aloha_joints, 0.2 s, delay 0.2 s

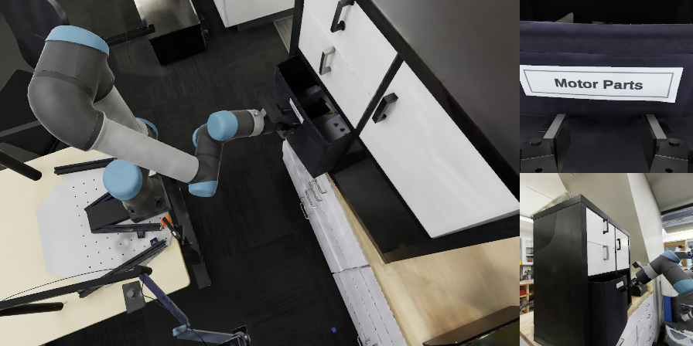R joints -208 -88 137 -188 -62 -21, 562 -19 276, 81 9 -57, 11 -99 0, 45. Camera 275 -468 1231, 12 31 -94, 93 -38 -1
[-3.633, -1.543, 2.385, -3.281, -1.090, -0.374, 0.53]

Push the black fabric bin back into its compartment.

[-3.594, -1.482, 2.322, -3.293, -1.119, -0.346, 0.53]
